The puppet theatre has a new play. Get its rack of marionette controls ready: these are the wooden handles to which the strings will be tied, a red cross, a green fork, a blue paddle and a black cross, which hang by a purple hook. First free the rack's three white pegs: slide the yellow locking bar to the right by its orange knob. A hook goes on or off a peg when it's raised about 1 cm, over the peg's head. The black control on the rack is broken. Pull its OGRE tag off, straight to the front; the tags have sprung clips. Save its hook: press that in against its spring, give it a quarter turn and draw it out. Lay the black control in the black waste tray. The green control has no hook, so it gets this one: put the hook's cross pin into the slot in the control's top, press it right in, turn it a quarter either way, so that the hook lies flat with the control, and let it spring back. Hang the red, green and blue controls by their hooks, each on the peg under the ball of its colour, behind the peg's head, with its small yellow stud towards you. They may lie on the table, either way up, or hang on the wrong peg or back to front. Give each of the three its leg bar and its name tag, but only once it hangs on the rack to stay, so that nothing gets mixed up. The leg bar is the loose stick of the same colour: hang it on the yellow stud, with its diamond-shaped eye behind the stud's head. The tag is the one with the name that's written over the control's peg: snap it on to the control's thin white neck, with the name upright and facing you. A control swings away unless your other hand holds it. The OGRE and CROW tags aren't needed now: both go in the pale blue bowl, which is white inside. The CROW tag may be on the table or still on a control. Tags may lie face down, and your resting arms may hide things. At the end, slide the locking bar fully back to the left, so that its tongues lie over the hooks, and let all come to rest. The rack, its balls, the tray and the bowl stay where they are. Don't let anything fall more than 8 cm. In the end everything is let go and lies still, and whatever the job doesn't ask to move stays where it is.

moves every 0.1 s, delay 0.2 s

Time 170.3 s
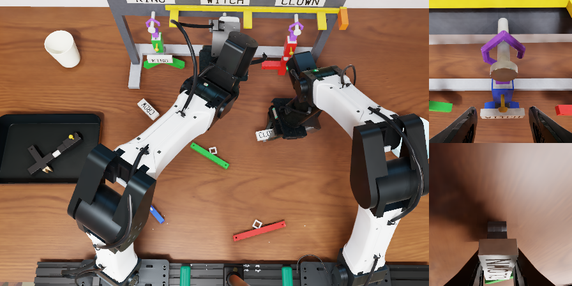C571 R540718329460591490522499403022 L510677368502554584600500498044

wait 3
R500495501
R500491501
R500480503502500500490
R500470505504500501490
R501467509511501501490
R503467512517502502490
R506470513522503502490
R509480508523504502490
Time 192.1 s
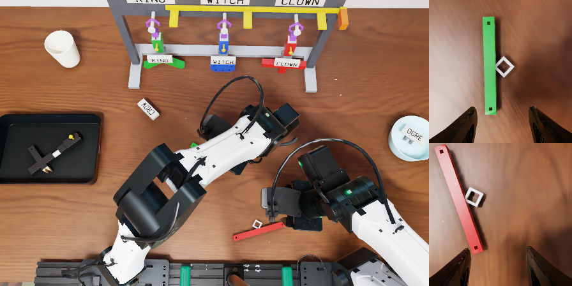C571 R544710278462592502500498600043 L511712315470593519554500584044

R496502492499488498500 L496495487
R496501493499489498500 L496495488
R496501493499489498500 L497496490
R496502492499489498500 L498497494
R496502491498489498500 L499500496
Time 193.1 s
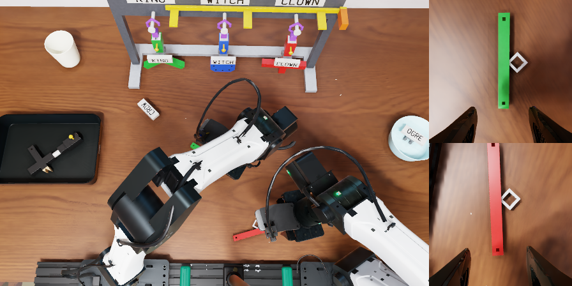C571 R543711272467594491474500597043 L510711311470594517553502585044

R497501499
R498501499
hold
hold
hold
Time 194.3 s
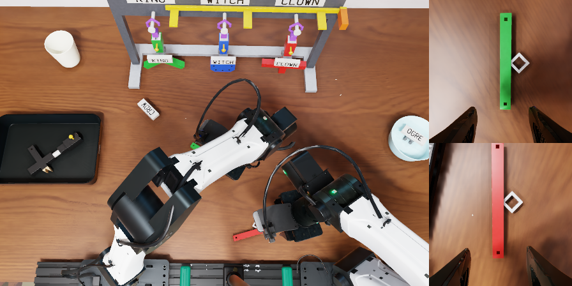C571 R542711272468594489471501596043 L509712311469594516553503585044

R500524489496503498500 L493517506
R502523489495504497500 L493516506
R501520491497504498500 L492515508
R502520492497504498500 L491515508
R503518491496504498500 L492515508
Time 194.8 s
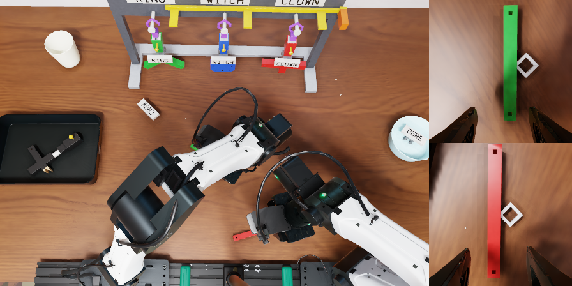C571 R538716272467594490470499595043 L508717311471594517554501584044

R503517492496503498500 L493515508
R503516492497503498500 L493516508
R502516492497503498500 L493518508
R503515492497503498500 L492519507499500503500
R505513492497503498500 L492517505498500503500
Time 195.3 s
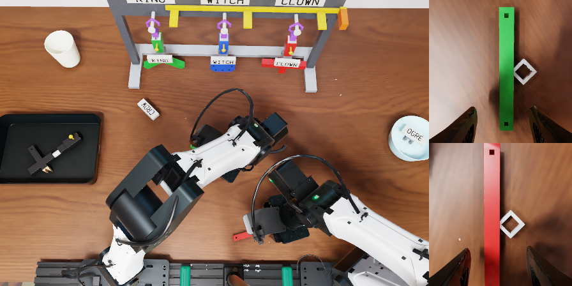C571 R537720272467594490471500596043 L508719312473594519554499584044

R506510492497503498500 L492515504498500504500
R506509493497503498500 L493513504498500504500
R506509493497502498500 L493513504498500504500
R506509493498502498500 L493512505499500503500
R505507495 L494512505499500503500
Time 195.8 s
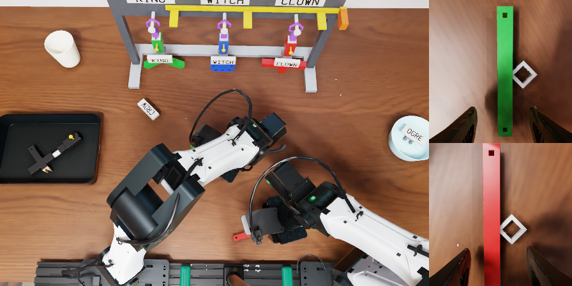C571 R537722271468594489472501596043 L508720313473594519554499584044

R503503497 L494510504499500503500
L495506503
L498502502
hold
hold
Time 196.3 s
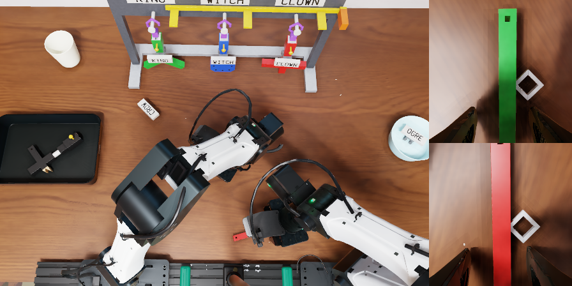C571 R538723270469594489473503596043 L506723313471594517554502584044

hold
hold
R500500500500500500460 L500500500500500500460
R500500500500500500460 L500500500500500500460
R500500500500500500480 L500500500500500500481
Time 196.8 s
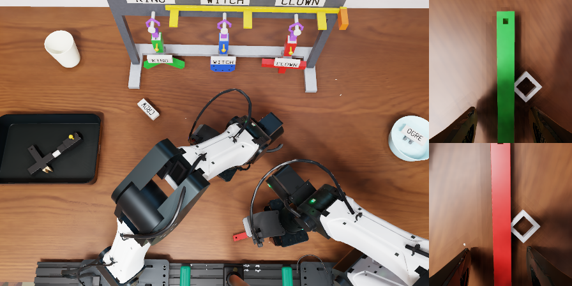C571 R538723270469594489473502596020 L506723314470594517554501584020

R500500500500500500488 L500500500500500500489
R500500500500500500488 L500500500500500500489
R500500500500500500488 L500500500500500500489
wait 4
R500495500 L500495500
R500490500 L500490500
R500478504502500501490 L500478503502499499490
R498467510504500502490 L500466506504499498490
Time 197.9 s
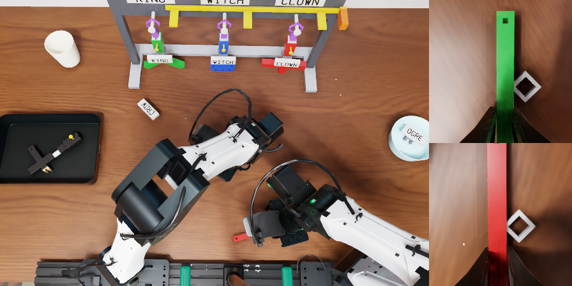C571 R538723269469595489473503596012 L506723313470594517554502584012

R495463527512501504490 L501460515512497494490
R495465540519502506490 L503456525520496489490
R501472547523502504490 L499460529525495488490
R504476550525502503490 L490469525525493491490
R502482539519501502490 L489479515516494495490
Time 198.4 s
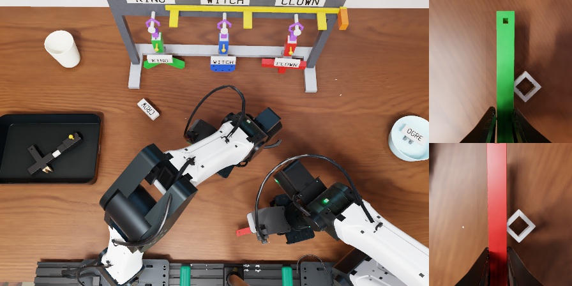C571 R540714275467595500476492597012 L504715318474592528552489585012

R503482539520501502490 L488480515517493495490
R504481543522501502490 L489477519521493492490
R507480548525502502490 L487474522524492491490
R511484546525502501490 L485472523525491492490
R511492529516501499490 L488477515517493495490
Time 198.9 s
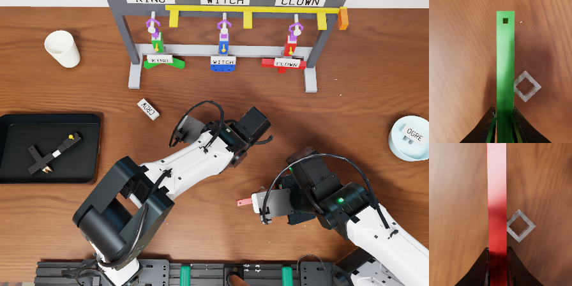C571 R540707292462588529482462591012 L500711325479585549544463582012

R512493527515501498490 L487478514517493495490
R510490534519502499490 L488476519521493493490
R509492527515501499490 L490478514516494494490
R511494526514502498490 L487478513516494495490
R511492532517502499490 L488476517520494493490
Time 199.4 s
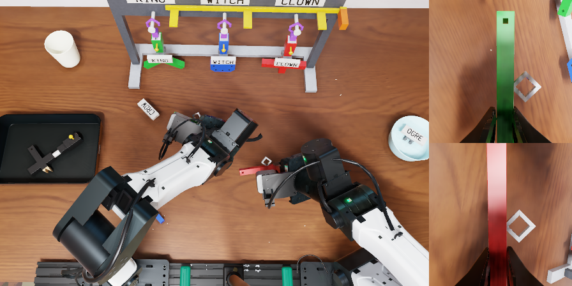C571 R542703306461576552487439578012 L496707332480572566534442574012

R509494525513502499490 L490479513516495495490
R511498525512502498490 L488479513515495497490
R511495532516503499490 L488477517519495495490
R510497525512502498490 L490479512515496496490
R511499524512502498490 L487482511514496498490
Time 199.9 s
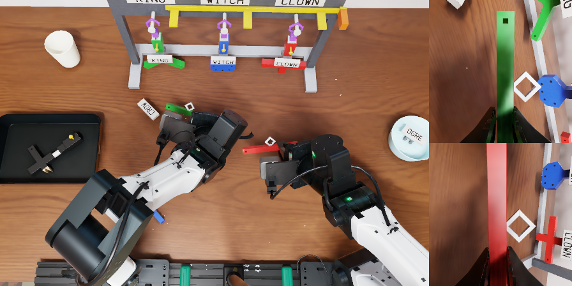C571 R544698319460559571492421561012 L493703340482556581523422559012

R511494532516503499490 L488479515518495495490
R509497524511503499490 L490482512514496497490
R510501523511502498490 L487489510512495499490
R511495531516503499490 L488490514515495497490
R510499525511503499490 L490494511511496499490
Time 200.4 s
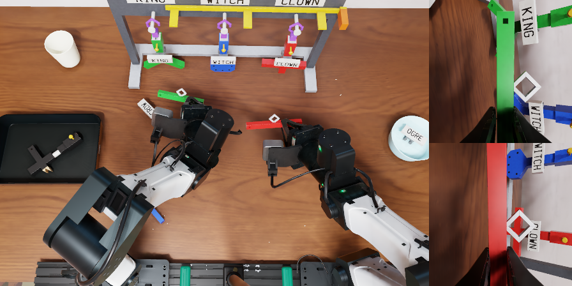C571 R546695330462542582496410543012 L489696345480538590513410541012

R509502524510502498490 L489496510510496500490
R510493532516503500490 L489491514515496498490
R509497525511502499490 L491493511511497499490
R508498529511502499490 L490497511509496500490
R506484536518502500490 L492492513513496498490
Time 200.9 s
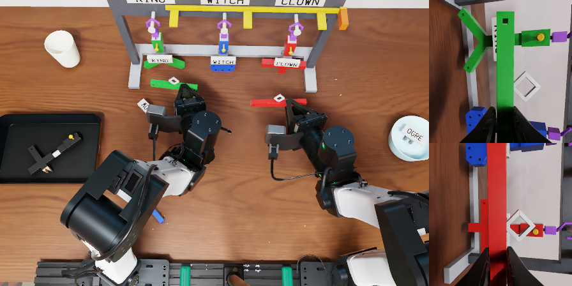C571 R549694341465524591499403525012 L484693351475518595504402519012

R505487533515502500490 L493493512511497499490
R506493529510501500490 L495496514507498500490
R506490528510501500490 L497490516507499499490
R507488529510501500490 L499487518508499498490
R505491523507501499490 L502486516508500498490
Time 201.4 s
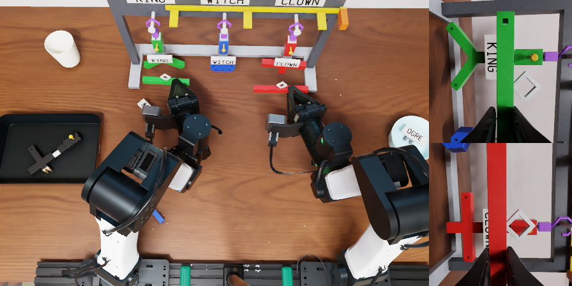C571 R551691351467506594502400507012 L480692355470506595500400506012

R505492519506500499490 L504488516506501499490
R505491518505500499490 L504489516504502499490
R506492518504500499490 L504488516504502499490
R505492517504500499490 L505487516504503499490
R504495514503500499490 L507489513503503499490
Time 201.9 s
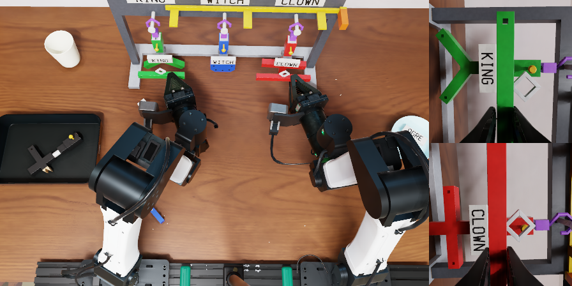C571 R552690357468501595502400502012 L477691359466502594499400501012

R505498513 L507489513503504499490
R506497514 L507490514503504499490
R507496514 L506490514502505499490
R505496512 L508491512502505499490
R503497510 L510489510503505499490
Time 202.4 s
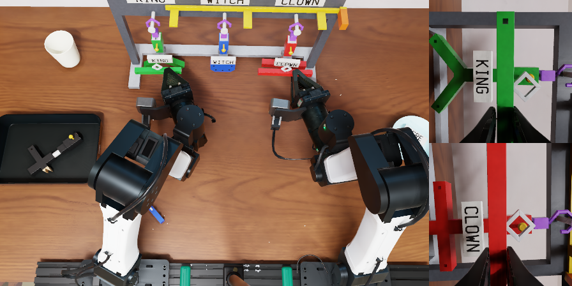C571 R554689359469500595503400501012 L475691361465501594499400501012

R502498509 L512488509503505499490
R502498509 L511489509503505499490
R502499506 L511489509503505499490
R502499503 L511489508503505499490
L509492506502504499490
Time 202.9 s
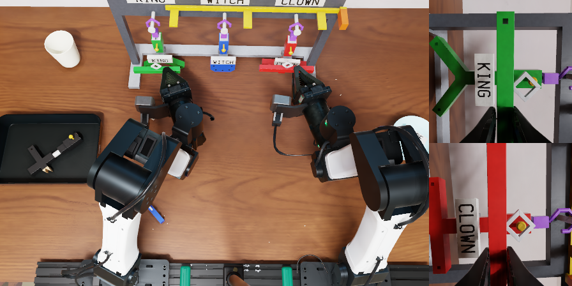C571 R554688362468499595502400500012 L476691362466501594499400501012

L506495504501503500490
L504496502
L502497501
L501498500
hold
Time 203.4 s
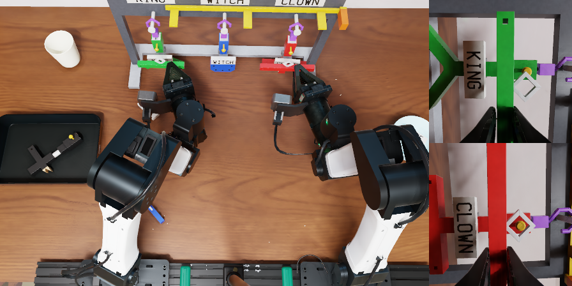C571 R554688362468499595502400500012 L478689364469500595499400499012

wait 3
R500500501 L499498500
R500499502 L499498501
R501499503 L498497502
R502498504 L497497504
R502497504 L496496505
R502497505 L495496506
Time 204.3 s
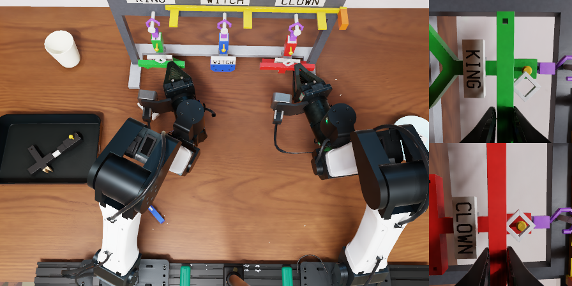C571 R555688363468499595502400500012 L478689364469500595499400500012

R501496505 L495496506
R501496504 L495496506
R500496503 L495496506
R500497502 L495496506
R500497501 L497497504
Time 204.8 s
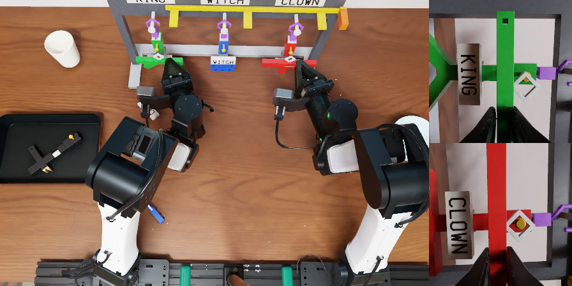C571 R556688365469500595501400500012 L477688367469500595499400500012

R500497500 L498497503
R500498500 L499498502
R499498500 L498498501
R499498500 L498498501
R499498500 L498499501
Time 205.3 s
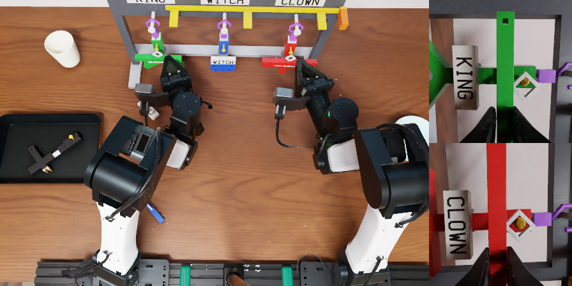C571 R556687365469500595501400500012 L476688368469500595499400499012

L498499500
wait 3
R500498500 L499499500
R500498501 L499499501
R500498502 L499499502
R501499503 L500499503
R501499503 L500499504
R501500504 L501499504
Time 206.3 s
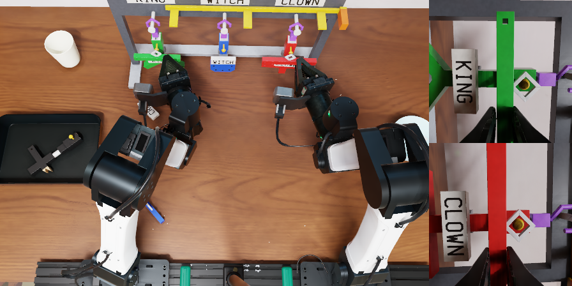C571 R555687366468499595502400500012 L475688368469500595499400499012

R501502504 L501501504
R502502504 L501502505
R502504504 L501502505
R502505504 L500504505
R502506504 L501505505
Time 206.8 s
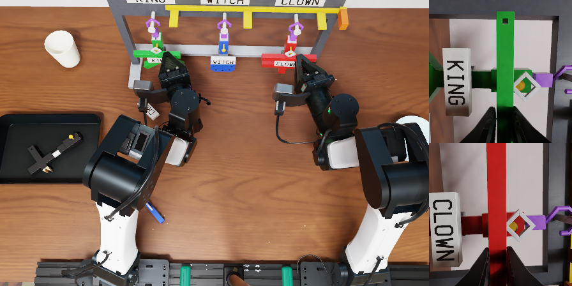C571 R555685367468498595502400499012 L475686370469499595498400498012

R502505505 L501505505
R502505505 L501506506
R502506506 L501507507
R502506505 L501510507
R502507505 L502512506
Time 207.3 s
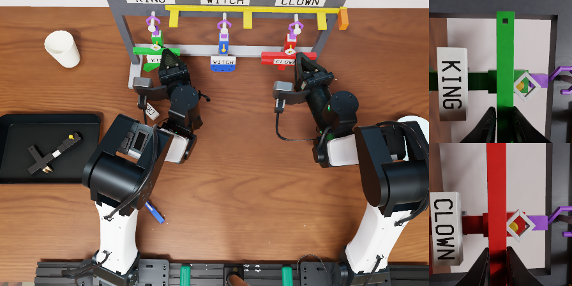C571 R555686369468498595502400499012 L475685371469498595498400498012

R502507503 L502512504
R502506502 L501511503
R502506501 L501510502
R502505501 L501510502
R502505501 L501509501
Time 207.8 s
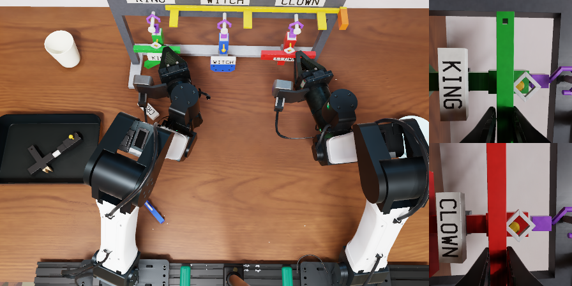C571 R555686370468498595502400499012 L475686372469499595498400498012

R502505501 L501505500
R502504500
R501502500
hold
hold
